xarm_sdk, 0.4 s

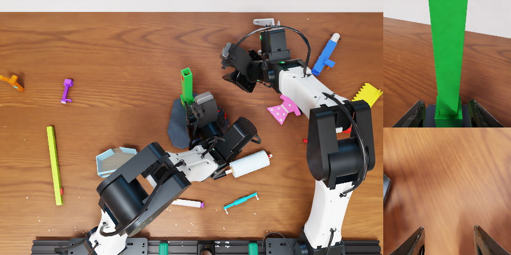R 496 -71 75, 38 58 -72, 90 -43 13, 38. L 384 33 109, 88 41 -23, 42 -91 -1, 35. Camera 29 36 909, 33 0 -94, 0 -100 0
right.set_servo_cartesian([496.5, -71.2, 75.2, 169.8, -43.2, 71.6])
right.set_gripper_position(357)
left.set_servo_cartesian([384.0, 33.0, 108.8, -177.6, -76.7, 22.6])
left.set_gripper_position(322)

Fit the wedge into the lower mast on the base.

right.set_servo_cartesian([508.2, -110.2, 84.4, 178.2, -41.0, 42.2])
right.set_gripper_position(351)
left.set_servo_cartesian([383.4, 30.6, 109.9, -180.7, -77.0, 25.7])
left.set_gripper_position(317)
